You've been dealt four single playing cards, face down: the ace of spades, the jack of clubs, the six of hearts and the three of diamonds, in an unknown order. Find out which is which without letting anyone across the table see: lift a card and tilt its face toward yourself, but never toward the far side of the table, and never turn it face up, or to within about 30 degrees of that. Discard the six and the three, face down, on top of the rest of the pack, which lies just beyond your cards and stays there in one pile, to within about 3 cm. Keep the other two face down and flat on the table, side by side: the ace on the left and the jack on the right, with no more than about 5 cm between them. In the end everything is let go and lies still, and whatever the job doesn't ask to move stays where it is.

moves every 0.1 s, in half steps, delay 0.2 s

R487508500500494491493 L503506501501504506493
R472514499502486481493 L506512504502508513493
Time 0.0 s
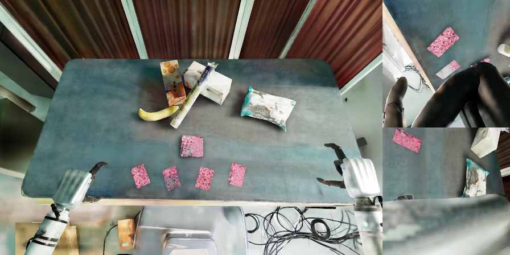C566 R604663293447567552513445583100e618598209 L425672282546584528519459589100e379598223

R438530498503476471484 L514522506503514519487
R413542497503470462487 L518528509503516523491
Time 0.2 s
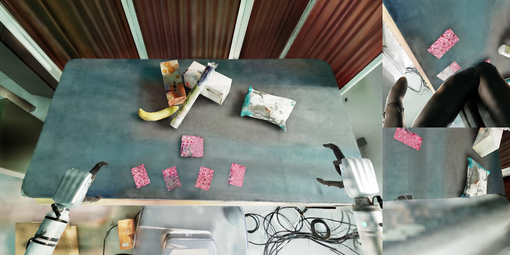C566 R603664293449569551508445583098e618598209 L425673282543586528522459589098e379598224

R391550498501468463483 L522536509502518526484
R388554497500470466489 L526540511503518528488
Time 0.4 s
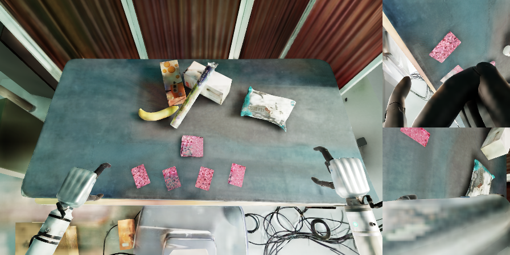C566 R597667293455575548494444582085e617601211 L426675283538588527530460587088e380599226

R383556495501472470485 L529548512503520528483
R385556494501474470491 L531552513503520528490
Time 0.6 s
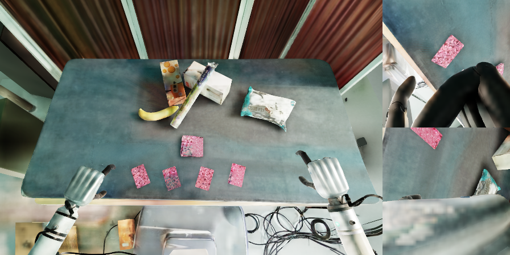C566 R587672293461581544477445580073e616604213 L429679284530591527539463584076e381600228

R383556495501474472486 L531556516504518529484
R383556495500474473491 L535556516503518528489
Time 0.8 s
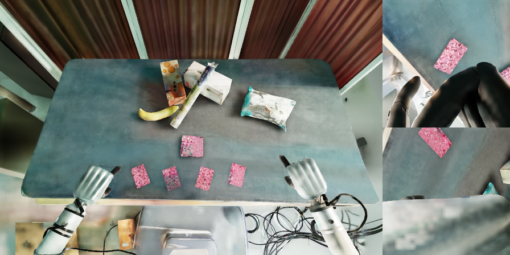C566 R576678292467585541463449577063e614609216 L431683285522594526549466580064e383603231

R385556494500476473486 L535556516502520526487
R385556494500476473491 L533554517503520528492
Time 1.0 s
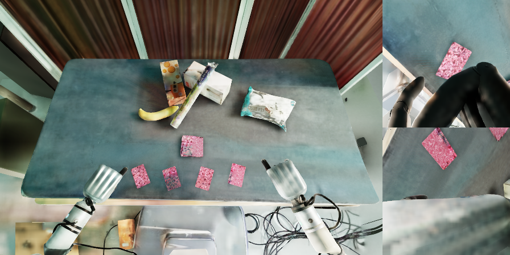C566 R564684292474588539451453573053e612614220 L434689287514596526557471576052e385606234

R385558494499476471491 L531554516504518529493
R385558494501476470495 L534554514503518528500
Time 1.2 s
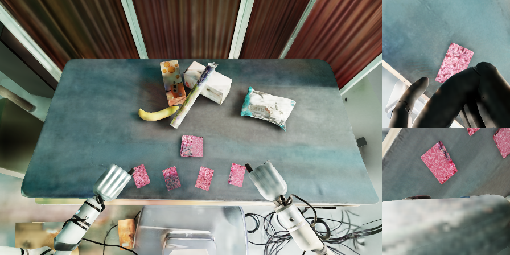C566 R553689292480591538440459568042e609618223 L437694288506596527565476572042e388609237

R385556494500474469500 L531550511503518528500
R386558493499472467500 L526546511503520528500
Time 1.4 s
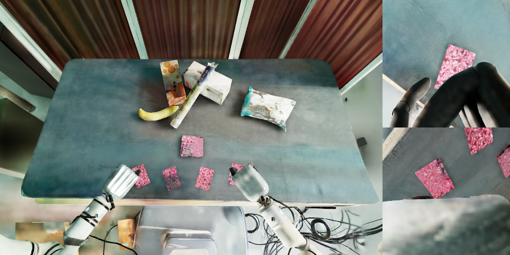C566 R542695291488592537430466562037e605623227 L440700290497596528572483567037e391612240

R393552494500470464500 L521536510501516524500
R401550495500470464500 L517530507502514521500
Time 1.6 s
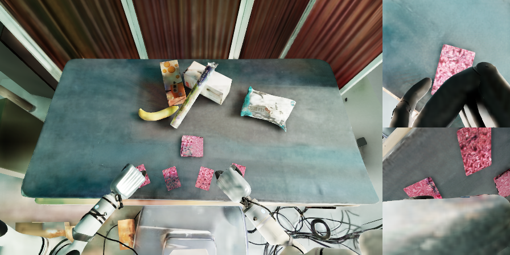C566 R531701291497593537420475555035e599627230 L443705291489595530578489561036e395614242

R427536497498476470500 L513522503502512517500
R449526497499480476500 L510518502501510515500
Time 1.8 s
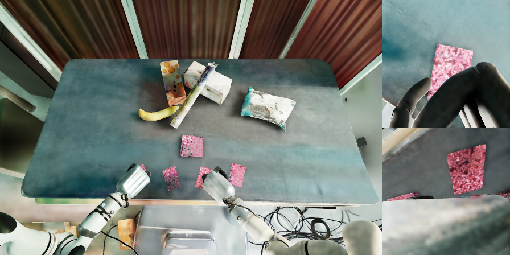C566 R521706290506592538412487546035e594630235 L445708292483593532582496557036e397615244

R472514499499486485500 L505510502501506511500
R483508498499490489500 L504508500499504507500
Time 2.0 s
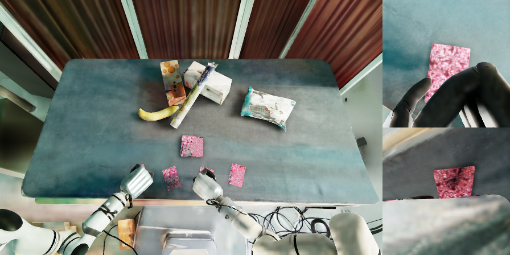C566 R514710290513591538408497538035e589631239 L446710293478592534585500553036e399616245

R493504499500496496500 L500504500
hold
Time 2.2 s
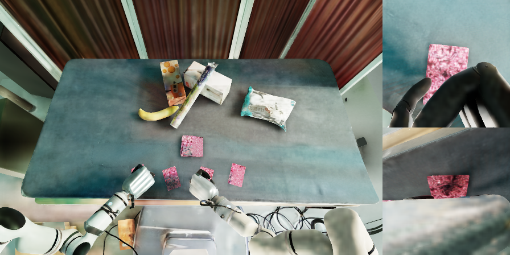C566 R512711290515591539406501534035e588631241 L446711293476591535586503552036e400616246

hold
hold
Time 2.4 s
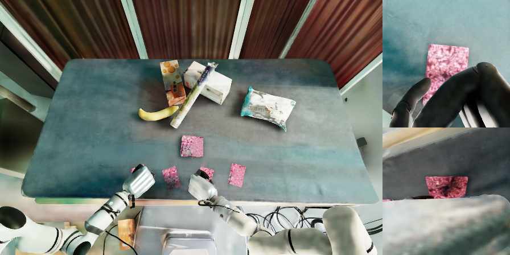C566 R511711290516591539406503533035e587631242 L446711293475590535586504551036e400616247

hold
R500502504 L496504505
R503506510 L492508511
R504508512 L489508514
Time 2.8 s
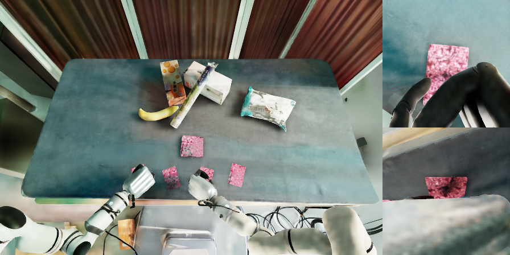C566 R511711290516591539406502533035e587631242 L446711293475591534586504551036e401616247

R501506511 L492508511
R499502507 L496506506
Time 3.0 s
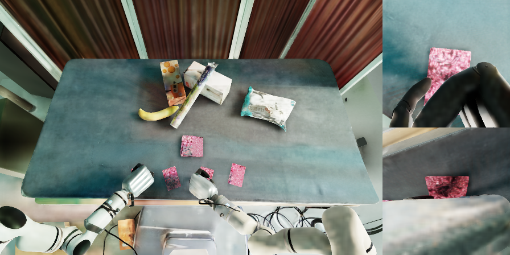C566 R512712291516591539406502533035e587631242 L445712294475591534585504552036e401616247

R499506503 L499508503
R500510500 L502512499
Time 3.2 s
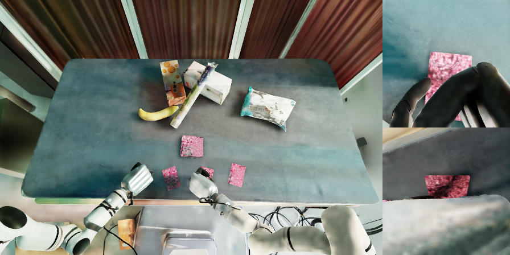C566 R512713292516591539406502533035e586631242 L444713295475591534586504552036e401616247

R500514500 L501514497
R501516497 L499516494
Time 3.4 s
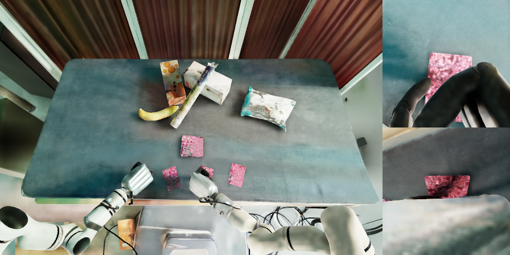C566 R512713293516591540406502533035e586631242 L444713296475590535586504551036e401616247

R504516494 L498516492
R504514491 L499516489
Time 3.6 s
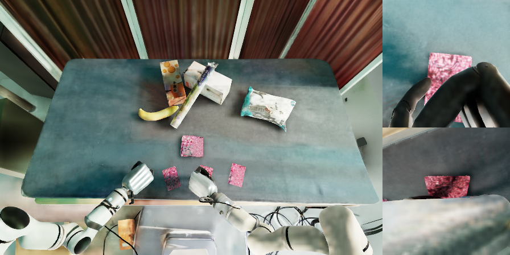C566 R511713293515590541406501533035e586631242 L444713297475590536586503551036e401617247

R504514491 L498516487
R504516491 L497516486
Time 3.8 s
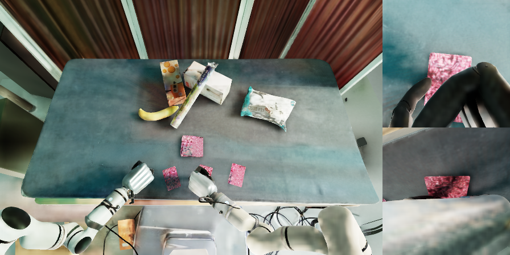C566 R511713294515590541406500533035e585632242 L445713297476590537586502551036e402618247

R504516491 L497516486
R506514490 L497516486
R506514490 L497516486
R506514490 L497516486
R506512490 L496512475496508500500
R506508490 L497508463496516500500
R504508478495494496500 L496510448495526503500
